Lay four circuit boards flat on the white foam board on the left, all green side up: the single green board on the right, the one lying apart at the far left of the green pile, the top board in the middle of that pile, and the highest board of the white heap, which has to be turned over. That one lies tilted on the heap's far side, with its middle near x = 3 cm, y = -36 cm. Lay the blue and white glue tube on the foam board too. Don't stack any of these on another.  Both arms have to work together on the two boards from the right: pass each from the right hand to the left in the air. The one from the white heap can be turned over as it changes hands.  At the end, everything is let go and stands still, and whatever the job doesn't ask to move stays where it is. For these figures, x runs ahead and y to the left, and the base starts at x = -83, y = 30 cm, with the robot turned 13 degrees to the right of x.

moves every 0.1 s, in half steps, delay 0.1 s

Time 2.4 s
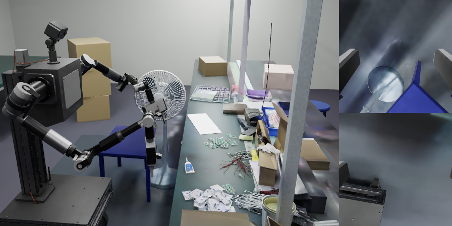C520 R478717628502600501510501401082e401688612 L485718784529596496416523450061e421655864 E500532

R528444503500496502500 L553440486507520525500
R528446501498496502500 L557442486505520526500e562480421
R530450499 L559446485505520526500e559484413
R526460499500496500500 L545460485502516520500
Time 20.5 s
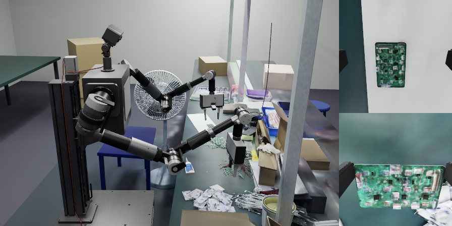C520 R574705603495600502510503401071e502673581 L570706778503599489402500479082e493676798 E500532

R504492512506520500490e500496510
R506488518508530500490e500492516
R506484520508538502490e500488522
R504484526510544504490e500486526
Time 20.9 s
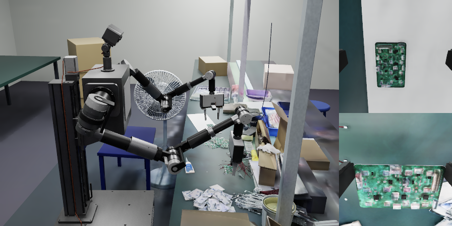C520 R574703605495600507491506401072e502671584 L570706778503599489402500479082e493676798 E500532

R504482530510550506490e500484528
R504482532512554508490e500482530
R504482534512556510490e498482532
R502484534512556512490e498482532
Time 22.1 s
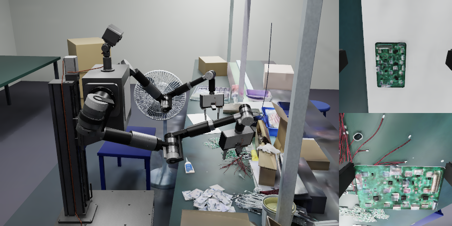C520 R575696624491594533405502468071e501662601 L570706778503599489402500479082e493676798 E500532

R498498510502512506490e498494508
R500498504e500498502
hold
hold
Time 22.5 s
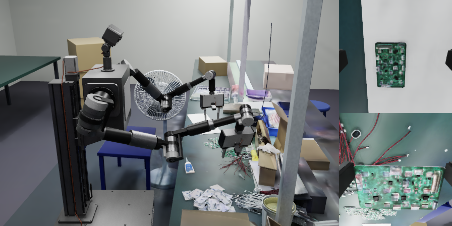C520 R574695626490593535403499475071e501661602 L570706778503599489402500479082e493676798 E500532

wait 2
L508500480e506500490
L526506422494500498500e520500464
L547508344486498496500e536500428
L555504272482498496500e549496394
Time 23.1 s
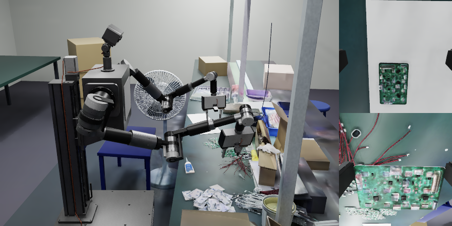C520 R574695626490593535403499475071e501661602 L574707766504599485403500477082e496676791 E500532

L550488216478500494500e555486366
L534468180476500494500e551474350
L510450164476500494500e545462340
L482432168478502494500e533452340
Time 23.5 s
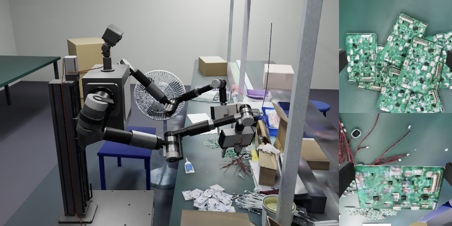C520 R574695626490593535403499475071e501661602 L583703705509595469403500474082e506672764 E500532

L458422198480502494500e521446352
L447424246482502494500e509448376
L447438310488502496500e501456404
L463460388494502498500e500470442
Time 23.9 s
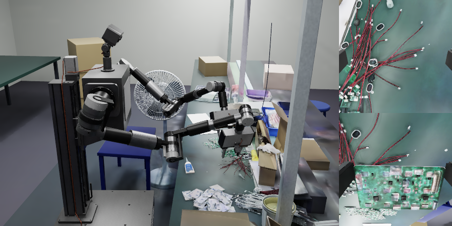C520 R574695626490593535403499475071e501661602 L575688645512588455403500474082e510663736 E500532

L484482456e500488478
L496498494
hold
hold
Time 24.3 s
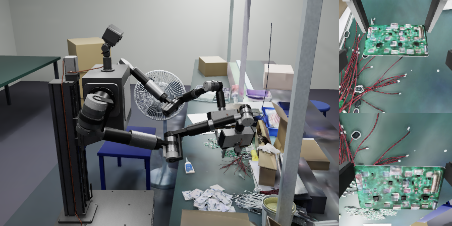C520 R574695625490593535403499475071e501661601 L572684635512587453403500475082e510660730 E500532

hold
L502508498
L502520496
L500524496e510494526
Re504514476 L500524496e514490534
Re506518470 L506524500
R502502492 L504520494500498498500
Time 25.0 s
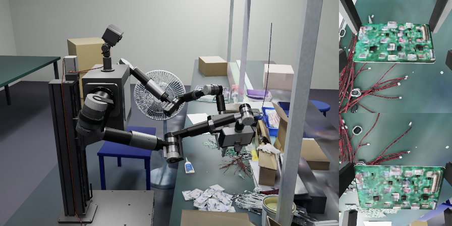C520 R574694627490593536403500475071e501662600 L572689634512588453403500475082e511659733 E500532

L502520490e508490516
L500520490e512482518
Re504512478 L504512500502500500478
Re504510480 L500502500500500500478
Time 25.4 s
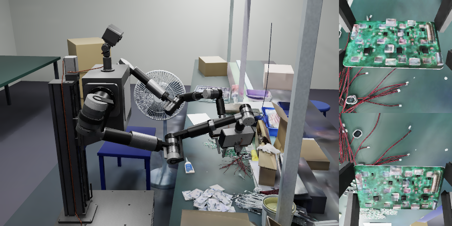C520 R574695626490593536403499475071e502662599 L572694632513587453403501475077e513658735 E500532

R500502496 L500500500500500500488
L500500500500500500488
L500500500500500500488
hold
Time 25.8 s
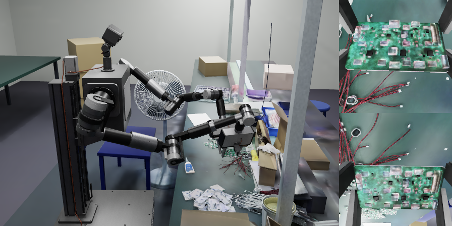C520 R574695626490593536403499475071e502663597 L572694632513587453403501474072e513658735 E500532

hold
R500500500500500500514
R500500500500500500511
hold
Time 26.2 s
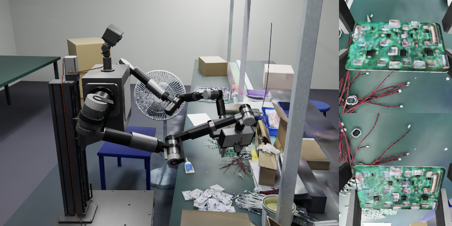C520 R574695626490593536403499475080e502664596 L573694632513587453403501474072e513658735 E500532

hold
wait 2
R502474478500498500500 L496468512
R506448456498494502500 L494438524498502500490
R506428450494484504492 L498412538486504496490
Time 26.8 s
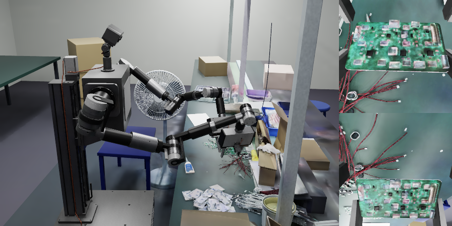C520 R574692623489593535404498474082e504662595 L571690634512587453403500475072e513657738 E500532

R498416452492476506492 L498400550478504494490
R492414452494476502490e526428468 L501398558474504494490e501486590
R498446472496484504492e512440482 L500442534484502496490e497472562
R494450472496486500500 L502442538486502496490
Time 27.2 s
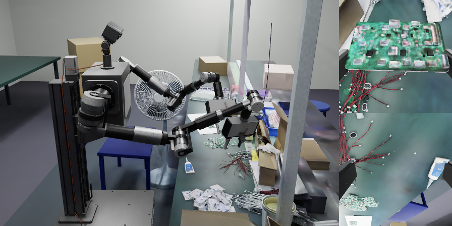C520 R574677613481594529409494459069e510649588 L572670643514579440403501477072e515655750 E500532

R494460482496488502500 L496456524490502498490
R506480494496494508500 L502484512
R494462480496488502493 L498456524488502498490
R494460482498488502493 L498456522488504498490
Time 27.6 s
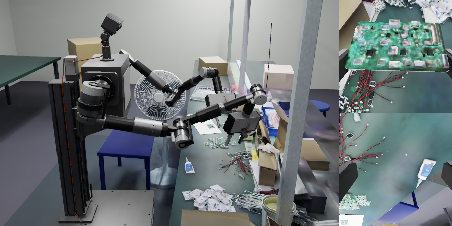C520 R573670609477594525413491452065e510639587 L571663647514574434402500479072e512650757 E500532

R506480496496496508500 L504484512
R494462480496488502500 L496456524488502498490
R494460482498488502500 L496454524488502498490
R506480494496496508500 L504484512
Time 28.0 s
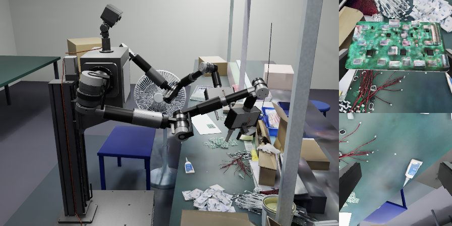C520 R571665606474594521417489446061e510630586 L570656650513569429402500482072e509647762 E500532

R498478492496492506500 L498478512494502500490
R500476494498492506500 L496476510
R502470488496492506500 L500470516492500498490
R498478490498494506500 L500478512
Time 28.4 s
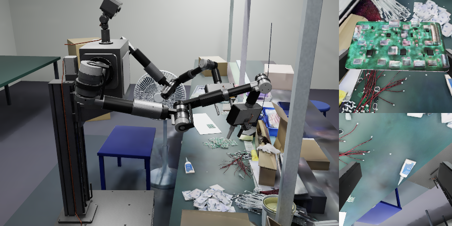C520 R572660604470594517420485442061e511619586 L571650654514565425402500482072e505642766 E500532

R500490500 L500490506
hold
hold
hold
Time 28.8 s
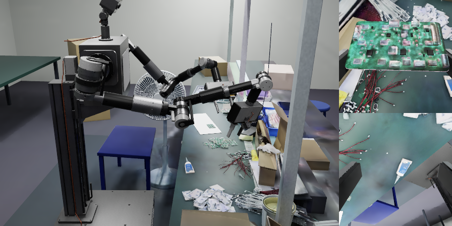C520 R572658603469594517420484441061e511616586 L571648655514564424402500482072e503641768 E500532

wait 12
R502498500
R502498500
hold
hold
hold
hold
hold
hold
R500500500500500500500 L504508510e498500504
L514530538502500502490e492506516
L525558574504500504490e482514530
L533584610506498506490e470522542
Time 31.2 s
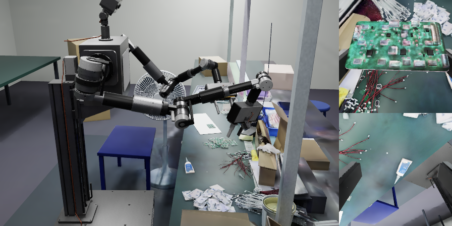C520 R572658603469594517421484441061e511616586 L573652660514564425402500483072e501642770 E500532

L531604640506498508490e460528554
L526616664504500508490e451530564
L516622684502500506490e443530573
L500622696500498506490e437528575
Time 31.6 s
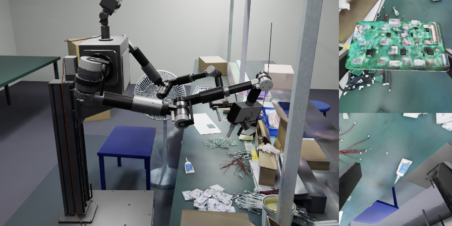C520 R572658603469594517421484441061e511616586 L578671686511567427401498483072e495647780 E500532

L486616702e433524575
L474604700498498502490e431518573
L464588690496496498490e433512569
L458572676496496496490e435508563
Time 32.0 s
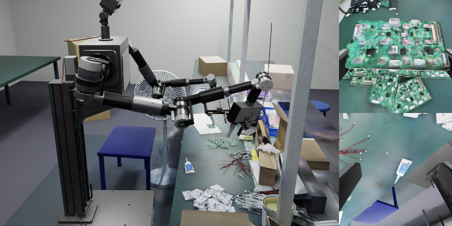C520 R572658603469594517421484441061e511616586 L575698732510567426401496484072e480652797 E500532

L455556654498498496490e444502553
L461540626498496496490e454498542
L471526592498496496490e464498532
L481514554e480498518
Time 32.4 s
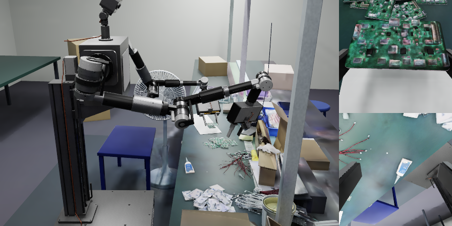C520 R572658603469594517421484441061e511616586 L567709762513565425402499482072e469653807 E500532

L492504520e492498506
hold
hold
hold
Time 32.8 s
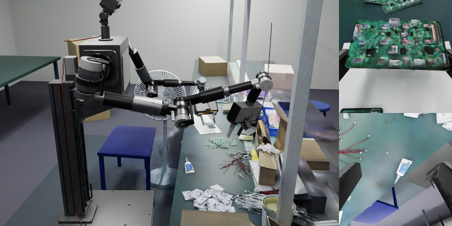C520 R572658603469594517421484441061e511616586 L565710766514564425402499482072e467653809 E500532

hold
L500510502500500498490
L502522502
L500526500
L500526500
L500522500
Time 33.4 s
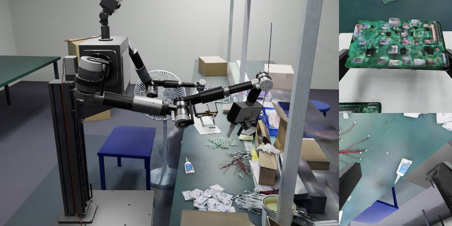C520 R572658603469594517421484441061e511616586 L565714768514564425402500481072e467654809 E500532

L500518500
L500510500500500500514
L500502500500500500511
hold
